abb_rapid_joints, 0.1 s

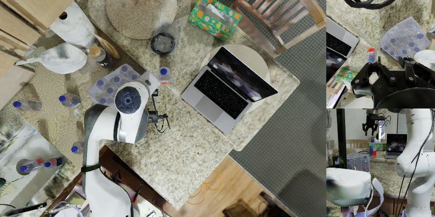R joints 17 16 8 -81 0 109 -8, 292 -637 582, 11 -17 -98, 83 56 -1, 60. Camera 152 -590 1481, 3 -4 -100, -82 -57 0
MoveAbsJ [16.9,16.0,8.2,-80.8,0.0,109.0,-8.2], vmax, fine, tool0;
g_MoveTo 59.8;

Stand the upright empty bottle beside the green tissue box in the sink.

MoveAbsJ [14.9,22.7,7.6,-70.5,1.0,109.0,-12.4], vmax, fine, tool0;
g_MoveTo 59.7;
